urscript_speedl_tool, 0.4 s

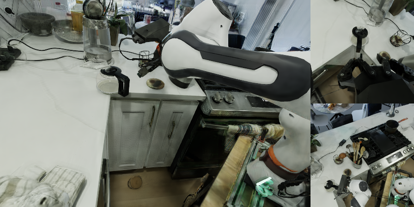R 5 290 559, -46 77 44, 54 -15 83, 55. Camera 439, 10 62 78, 99 -17 0

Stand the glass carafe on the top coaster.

speedl(in_tool([0.023, -0.031, 0.067, 0.03, 0.02, 0.06]), a=5)
rq_move(89)
